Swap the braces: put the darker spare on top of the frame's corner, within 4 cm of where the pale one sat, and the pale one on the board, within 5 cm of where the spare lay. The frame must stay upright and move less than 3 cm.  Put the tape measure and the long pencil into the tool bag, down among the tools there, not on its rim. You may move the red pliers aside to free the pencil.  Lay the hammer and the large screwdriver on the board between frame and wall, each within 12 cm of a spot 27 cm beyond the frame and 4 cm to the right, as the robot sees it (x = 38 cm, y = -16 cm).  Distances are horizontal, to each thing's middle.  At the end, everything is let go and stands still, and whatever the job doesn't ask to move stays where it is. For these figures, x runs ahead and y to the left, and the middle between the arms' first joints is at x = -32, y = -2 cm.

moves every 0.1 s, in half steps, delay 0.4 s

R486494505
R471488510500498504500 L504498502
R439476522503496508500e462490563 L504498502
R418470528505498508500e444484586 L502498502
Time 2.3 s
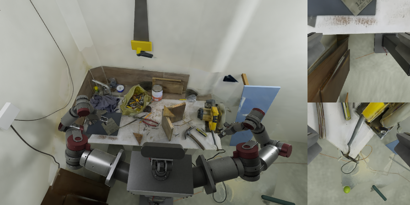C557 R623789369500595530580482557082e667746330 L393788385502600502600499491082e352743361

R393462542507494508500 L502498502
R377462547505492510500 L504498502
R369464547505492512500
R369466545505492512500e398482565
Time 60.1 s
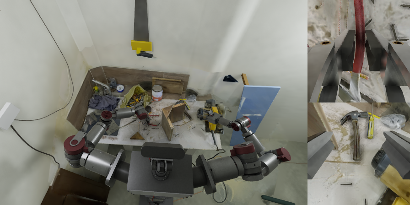C557 R593806418461565565586500552059e668757311 L480850415515599508458513410013e417739375

L500498496504496498490
L499496492506494498490
L493490484512492497490
L490484477516488495490
L476480470518488495490
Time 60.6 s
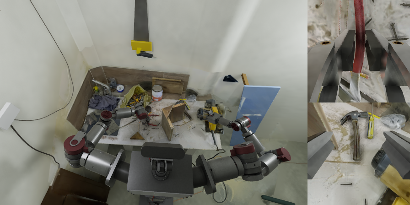C557 R593806418461565565586500552059e668757311 L480849414515598508459514410013e415739376

L465476460518484495490
L445476456514488497490
L429480453510488499490
L410488452506486500490
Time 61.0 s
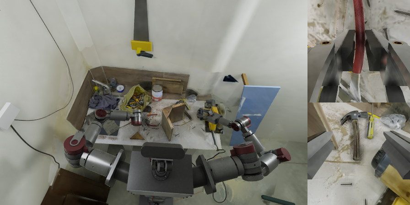C557 R593806418461565565586500552059e668757311 L479846410517597519469524408013e406739378

L400496451502488500490
L386506454498488502490
L381510456498488502490
L381514458496490500490e390510448
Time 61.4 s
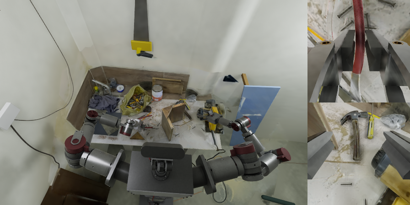C557 R593806418461565565586500552059e668757311 L468841400517594530480533408013e390742377

L381518460494494502490e391502439
L383520464494494502490
L389522468492494503490
L404528475492496503490
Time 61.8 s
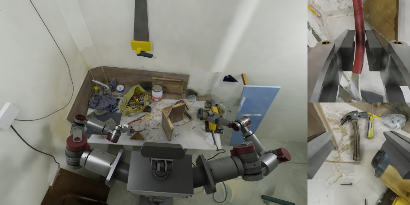C557 R593806418461565565586500552059e668757311 L445842391515594531488533406013e370744370

L419534482492496501490
L443538488492498501490
L461542493494498502490
L482536495e497516484
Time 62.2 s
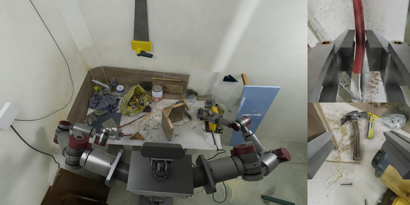C557 R593806418461565565586500552059e668757311 L423846384513596527491528404013e351741359

L494528496498500500490e501520488
L499520492
L502510496
L500504498500500500514
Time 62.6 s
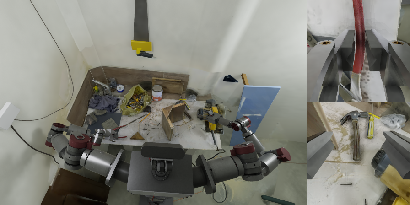C557 R593806418461565565586500552059e668757311 L411854382511597523492524403013e344739354

L500502500500500500512
L502500500500500500509
hold
hold
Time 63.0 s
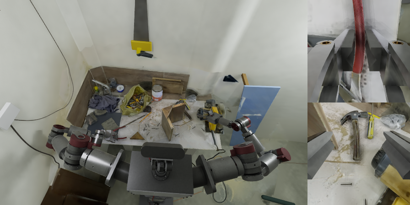C557 R593806418461565565586500552059e668757311 L411857381511597522492523403013e345741353

hold
hold
hold
hold
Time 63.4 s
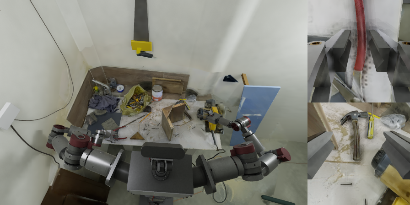C557 R593806418461565565586500552059e668757311 L411857382511597522492523403023e345741353

hold
L500490500
L500480498
L513464511500492494507
L526450522499486488507
L549446543501478482509
L566448557500472476506
L583458570500468470509
L594468580500464468507e527532508
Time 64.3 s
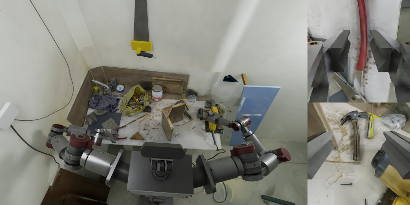C557 R593806418461565565586500552059e668757311 L414852382514597522496522403027e344739353

L596476579502464468509e535544508
L599482573500462466506
L598482575500464468500
L602480577500466468500
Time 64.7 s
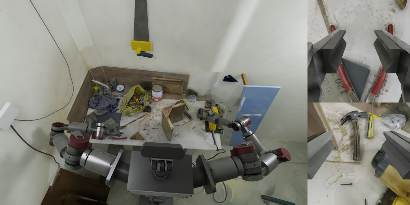C557 R593806418461565565586500552059e668757311 L428842396526593527524521405037e346739356

L591486568500470472500
L578488557500474476500
L557492538501482482500
L538494523501490488500
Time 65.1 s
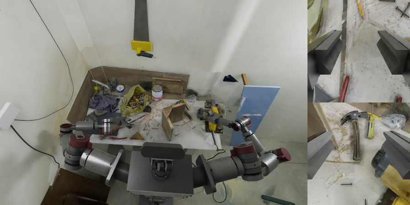C557 R593806418461565565586500552059e668757311 L448838414539584537555511417044e355748358

L517498509500496496500
L506500500
hold
hold
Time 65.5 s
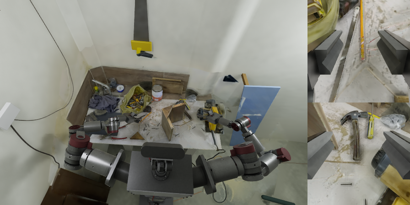C557 R593806418461565565586500552059e668757311 L462835425545578545570501428044e364756358

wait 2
L502506500502500500485
L504512502502500502485
L508526499502500504482
L510534501504500504490
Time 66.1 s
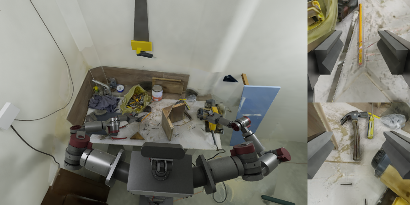C557 R593806418461565565586500552059e668757311 L463835426545577545571500429044e366757358

L512546501504502506492
L514552503504502506500
L515550509
L515550509
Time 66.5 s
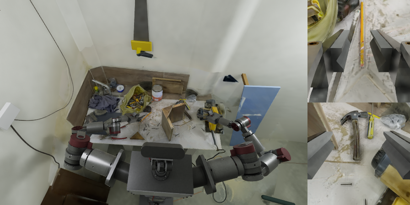C557 R593806418461565565586500552059e668757311 L464839427543577547571503429024e368759358

L513542509
L513534507
L510526505
L508520501
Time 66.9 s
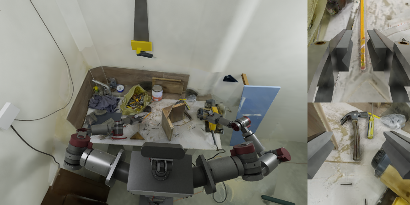C557 R593806418461565565586500552059e668757311 L466849428541577549570507429019e374763356

L504512500
L502508500
L500504500500500500481
L500500500500500500481
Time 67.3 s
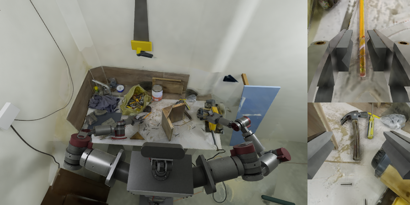C557 R593806418461565565586500552059e668757311 L468856430541577549570507429019e379765356

L500500500500500500493
L500500498500500500495
L500500500500500500495
L500502500500500500495
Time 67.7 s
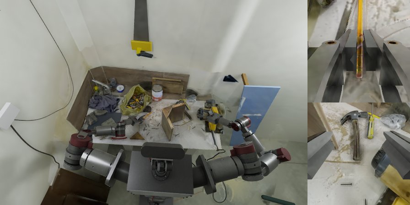C557 R593806418461565565586500552059e668757311 L468857430541577549570507429006e380766355

L502496500
L500490500
L500480494
L499470488
L499468484
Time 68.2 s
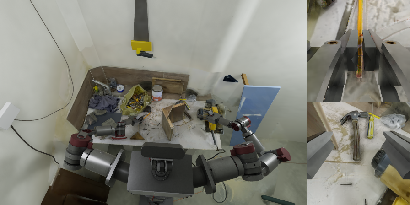C557 R593806418461565565586500552059e668757311 L469857430541577549570508429005e380766355

L501466482
L499474484
L499482488
L500492494
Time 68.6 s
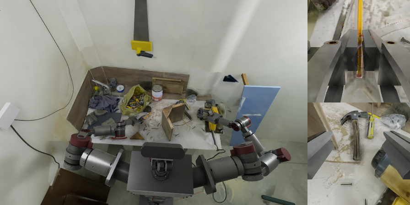C557 R593806418461565565586500552059e668757311 L470853427542577548570507429005e378765356

hold
hold
hold
L500486498500494498495
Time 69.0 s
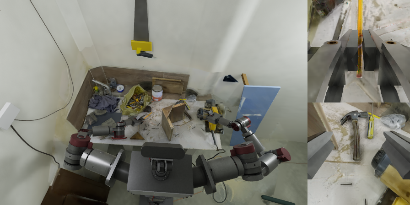C557 R593806418461565565586500552059e668757311 L470848425542577548570507429005e375764355

L500470494500488496495
L499442490498478494495
L497418488495468492495
L492406501495460488495
L485400515495454486495
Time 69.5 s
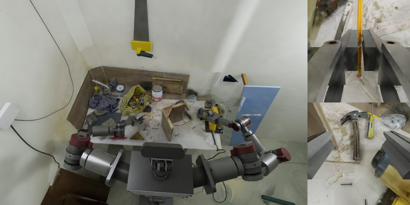C557 R593806418461565565586500552059e668757311 L469845425541577550572506431005e375765355

L477426544495452488495
L473454570495454486495
L470488592495454486495
L468516609495452488496
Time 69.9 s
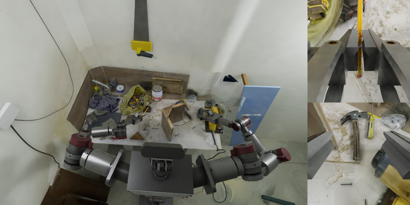C557 R593806418461565565586500552059e668757311 L466829424531576557589498454005e378766354

L476530608495456488496
L483534605495460488496
L490540591497470490496
L495542577500478494500
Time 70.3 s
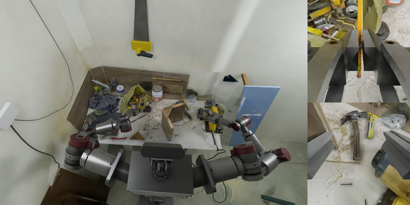C557 R593806418461565565586500552059e668757311 L459822441516576563599488490004e387765358

L500546552500488496500
L506542534
L500500500
L500500500
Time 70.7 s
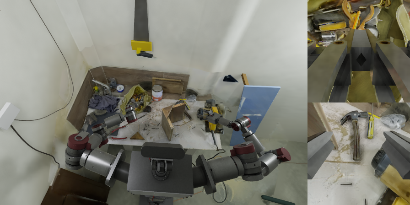C557 R593806418461565565586500552059e668757311 L453831462504577563597481518000e400761363

L497514510
L500506502
hold
hold
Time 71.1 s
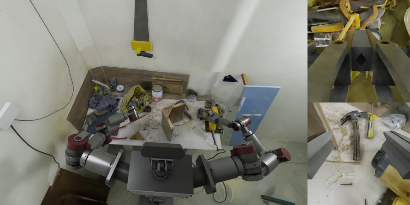C557 R593806418461565565586500552059e668757311 L454836466503577563596479520000e406760364

hold
hold
L498502500504504504514
L494502502507510510514
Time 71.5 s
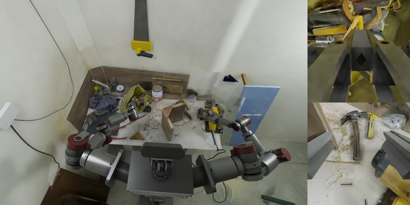C557 R593806418461565565586500552059e668757311 L453838467503577564596480521000e407760364

L488508501513518519525
L486510499522526525516
L484514497522530527509
L480516497520528527500
L484512499515520519500
L488510499511512513500
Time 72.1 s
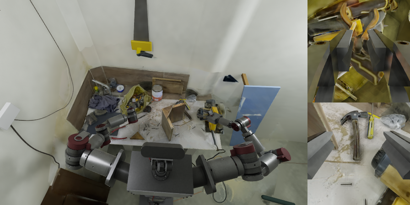C557 R593806418461565565586500552059e668757311 L453838468503572570599488509022e405762363

L496504498505506508500
hold
hold
hold
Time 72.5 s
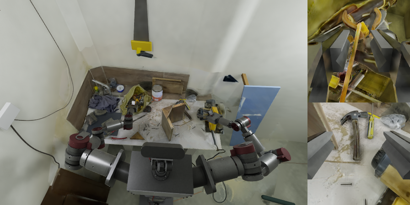C557 R593806418461565565586500552059e668757311 L450840468505562578600503491026e398766359

hold
L498502500
L498504502
L498508506498498500500
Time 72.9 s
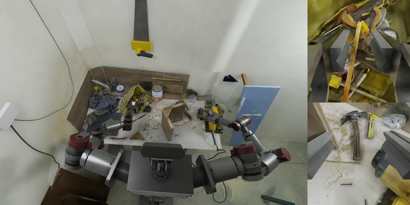C557 R593806418461565565586500552059e668757311 L450840467505562579599506489026e398766359

L499510508496498502500
L501510510496498502500
L501510510
L503510510
L503512510498498500500
L503510508
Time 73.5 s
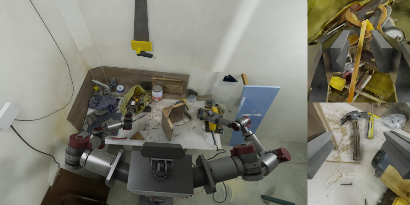C557 R593806418461565565586500552059e668757311 L448842469503563578599507490026e400765359

L505506508
L502506506
L502504502
L502502500500502500473
